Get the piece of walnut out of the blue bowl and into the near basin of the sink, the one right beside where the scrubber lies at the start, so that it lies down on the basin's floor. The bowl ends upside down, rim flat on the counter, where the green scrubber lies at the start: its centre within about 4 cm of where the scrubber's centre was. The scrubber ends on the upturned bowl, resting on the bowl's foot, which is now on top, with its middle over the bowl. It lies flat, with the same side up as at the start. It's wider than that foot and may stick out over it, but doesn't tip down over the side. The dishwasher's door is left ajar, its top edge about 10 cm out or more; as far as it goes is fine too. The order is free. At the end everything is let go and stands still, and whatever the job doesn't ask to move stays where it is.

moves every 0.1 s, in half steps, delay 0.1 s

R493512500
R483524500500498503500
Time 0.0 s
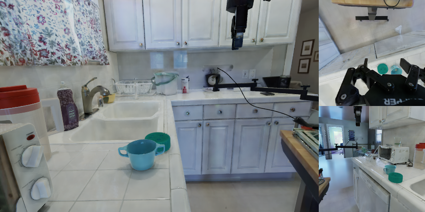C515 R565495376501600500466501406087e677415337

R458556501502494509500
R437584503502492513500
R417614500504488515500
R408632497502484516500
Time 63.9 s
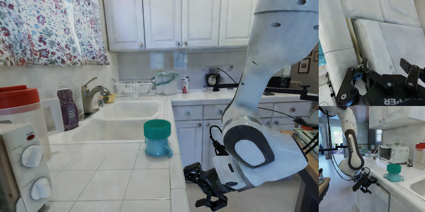C515 R520609354433565535558576471087e584454321

R494518495
R492514496
R493510498
R493510498
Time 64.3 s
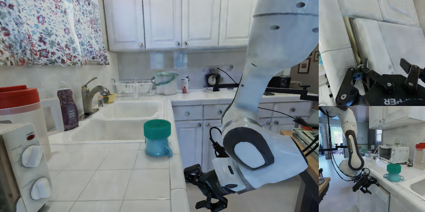C515 R520610354433565535558576470088e583455321

R493510498
R492516499
R492516499
R492516499
R492516499
R492516499
R492516499
R492516499
R492516499
R515562496500500500500
R544568495500504500500
R559570495
R591570491496508491500
R623570490490510480500
R634570489486510475500e491514504
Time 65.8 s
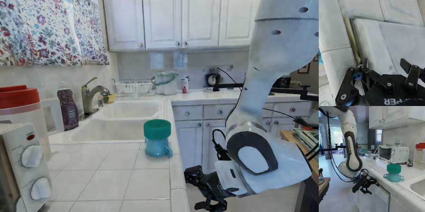C515 R519610354431562537554578470088e583456321

R632570488488508474500e491516504
R623572490489508476500
R642572488486510471500
R634572489487508472500
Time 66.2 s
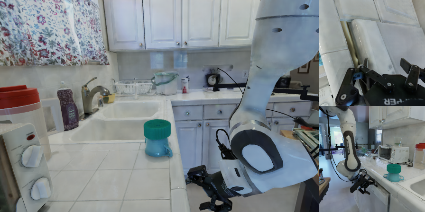C515 R523610354433564537555577468088e583454322

R629572488487508472500
R648574486483510468500
R639576488484510469500
R629574488486510471500
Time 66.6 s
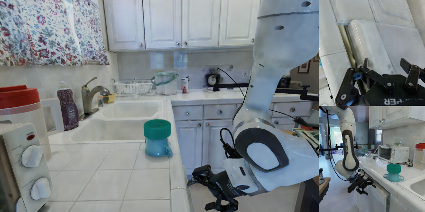C515 R528610353435566537557575466088e584453323

R629574488487508470500
R648576486484512465500
R640576487483510468500
R632574488484510469500e482526509
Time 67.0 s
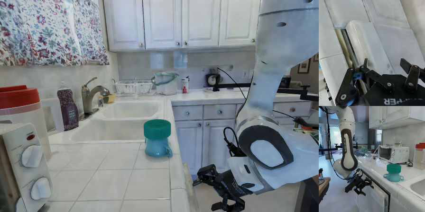C515 R533611353438570536559572463088e585451323

R640574487483510468500
R629572488484510469500
R639572488485510466500
R626570490487508470500
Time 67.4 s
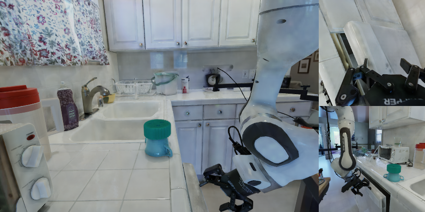C515 R540611352443574536561567459088e585449325

R616568491487508472500
R618568491487508472500
R620570490486508471500
R623570490486508471500
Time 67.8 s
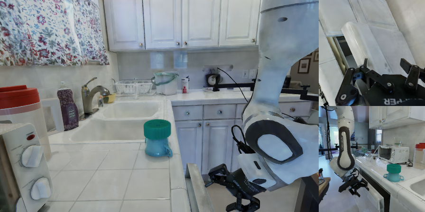C515 R544611352446577535563564457088e586448326

R620570490486508471500
R613568490485508474500e474536512
R608566491486506475500e472536513
R604564492486506475500
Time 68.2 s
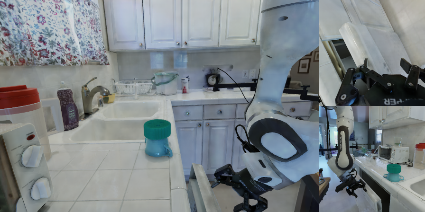C515 R550612351450580534565561454088e586447328

R600562493486506475500
R597560492488506477500
R588558494489504478500
R579556495490504480500
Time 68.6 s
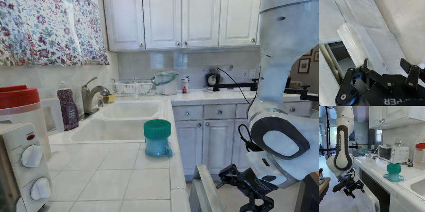C515 R554613351453582533566557451088e586446330

R572552496491504482500
R566550495492504483500
R500500500500500500500
hold
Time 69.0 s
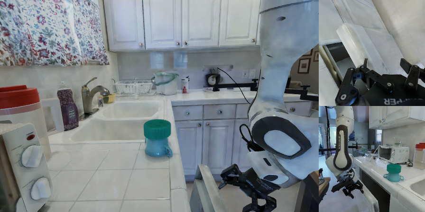C515 R555613350454583532566556451088e586446330

R500498500
R503498500
R503496500
R504494499
R504492499
R504490499
R504490499
R504490499
R504490499e507490500
R504490499e507490500
R504490499
R504490499
R506490501
R504490502
R505492504
R502494503
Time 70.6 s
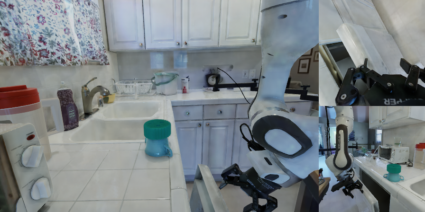C515 R556612350454583532567556451088e587445330

R500496503
hold
hold
hold
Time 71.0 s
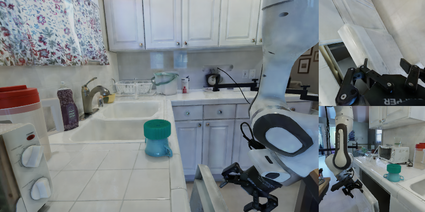C515 R556611350454583532567556451088e588443330

hold
R498494501
R497484502
R491454502
R486424501
R480396497
R476378495
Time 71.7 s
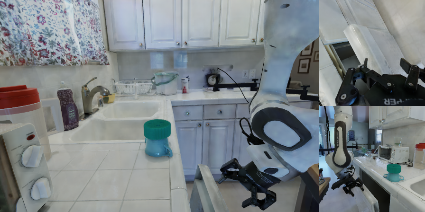C515 R554606351454582533566557451088e591440331

R481390494
R488410497
R496444498
R503472500
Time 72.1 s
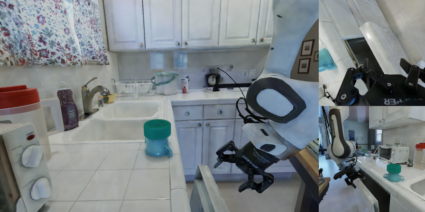C515 R550590351453582533566557451088e602429334

R506492501
R504500499
hold
hold
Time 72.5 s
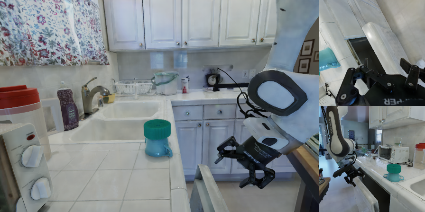C515 R551589350453582533566557451088e604427335

hold
hold
hold
hold
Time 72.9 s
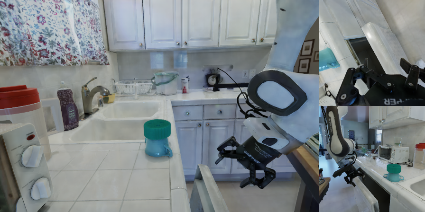C515 R551589351454582533566557451088e604427335

hold
hold
hold
hold
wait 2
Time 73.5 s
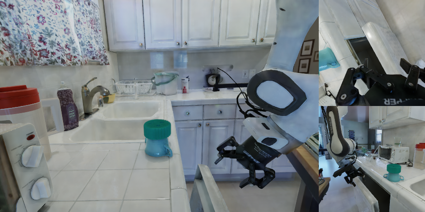C515 R551589350454582532566557451088e604427335

hold
hold
hold
hold
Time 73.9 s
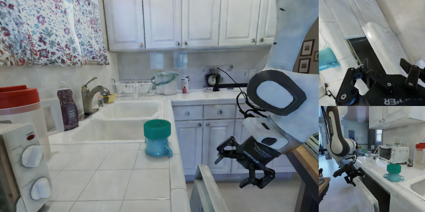C515 R551589350454582532566557451088e604427335

hold
hold
hold
hold
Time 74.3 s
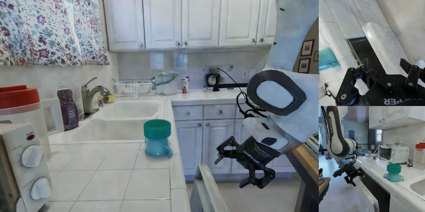C515 R551589350454582532566557451088e604427335

done
